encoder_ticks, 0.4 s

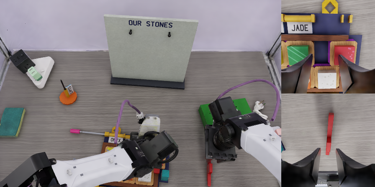R joints 14 88 57 -48 2 19, 254 -232 72, 19 2 -98, -8 -100 -3, 29. L joints -58 112 72 -26 -27 -45, 273 -22 45, 59 -8 -81, -11 -99 2, 48. Camera -11 2 861, 54 -1 -84, -1 -100 1
2209,3049,2692,1503,2072,2269,29,1393,3318,2870,1758,1740,1532,48

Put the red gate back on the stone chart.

2225,3028,2671,1488,2096,2326,30,1393,3321,2865,1749,1751,1534,47
